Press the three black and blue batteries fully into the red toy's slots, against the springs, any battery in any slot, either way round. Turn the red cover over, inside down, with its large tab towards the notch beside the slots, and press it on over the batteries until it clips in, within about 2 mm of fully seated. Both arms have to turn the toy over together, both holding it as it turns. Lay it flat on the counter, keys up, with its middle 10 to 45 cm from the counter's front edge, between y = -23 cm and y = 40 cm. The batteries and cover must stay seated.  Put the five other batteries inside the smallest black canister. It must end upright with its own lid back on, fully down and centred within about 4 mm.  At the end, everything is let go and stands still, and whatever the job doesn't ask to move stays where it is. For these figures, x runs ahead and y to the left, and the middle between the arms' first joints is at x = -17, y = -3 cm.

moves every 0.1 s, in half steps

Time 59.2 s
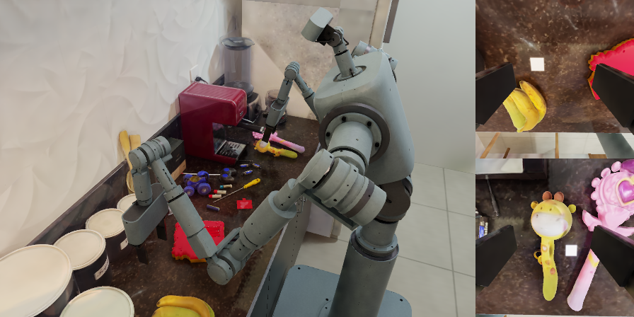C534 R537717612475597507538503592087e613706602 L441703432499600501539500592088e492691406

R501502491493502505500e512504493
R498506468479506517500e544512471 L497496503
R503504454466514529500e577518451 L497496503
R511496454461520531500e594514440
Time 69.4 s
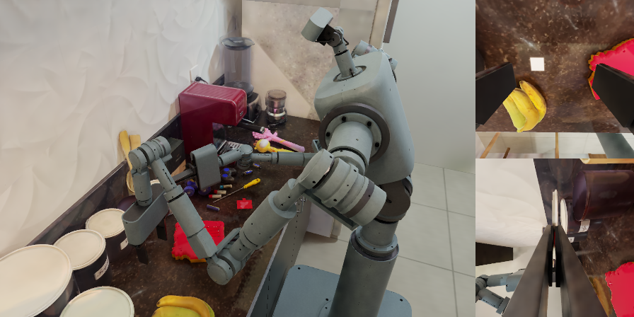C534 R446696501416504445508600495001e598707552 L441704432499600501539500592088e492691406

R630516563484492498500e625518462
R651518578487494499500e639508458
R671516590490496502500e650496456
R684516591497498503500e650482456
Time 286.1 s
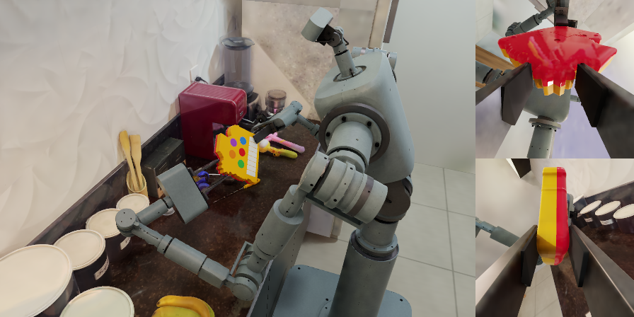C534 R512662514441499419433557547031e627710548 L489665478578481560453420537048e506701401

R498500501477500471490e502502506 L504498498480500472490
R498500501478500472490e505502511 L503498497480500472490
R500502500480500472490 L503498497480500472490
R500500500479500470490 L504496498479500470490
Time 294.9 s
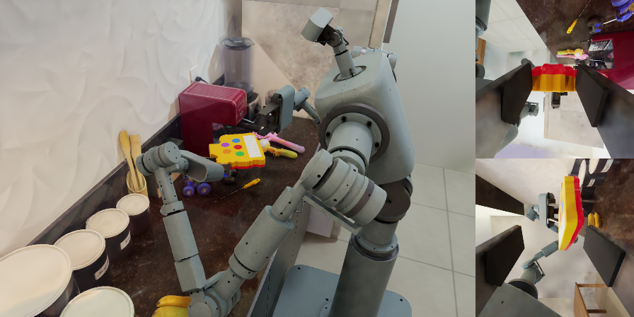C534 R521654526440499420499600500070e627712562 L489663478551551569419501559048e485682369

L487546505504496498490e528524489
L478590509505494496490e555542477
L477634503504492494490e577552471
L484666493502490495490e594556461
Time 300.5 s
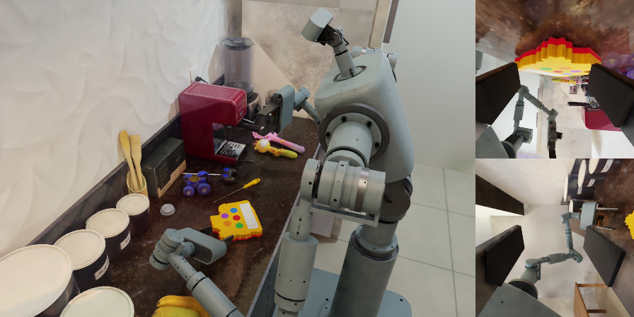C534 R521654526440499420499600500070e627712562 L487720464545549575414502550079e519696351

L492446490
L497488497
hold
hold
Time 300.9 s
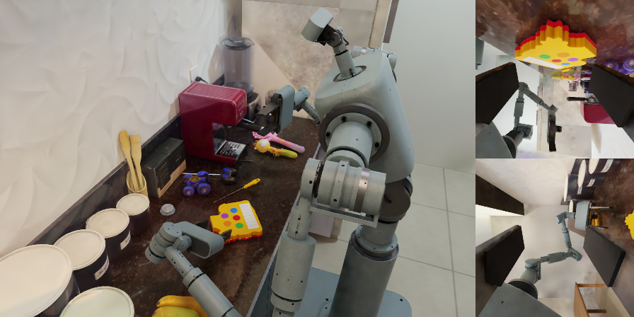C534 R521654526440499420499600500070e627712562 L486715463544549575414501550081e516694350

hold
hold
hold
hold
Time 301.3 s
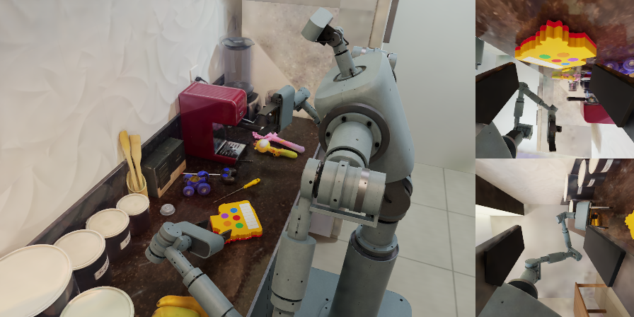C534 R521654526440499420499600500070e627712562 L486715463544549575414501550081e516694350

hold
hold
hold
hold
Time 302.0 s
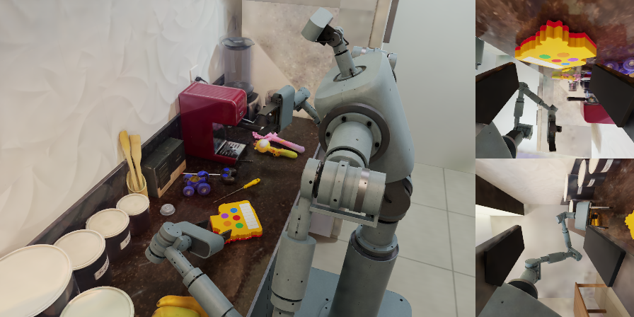C534 R521654526440499420499600500070e627712562 L486715463544549575414501550081e516694350

done
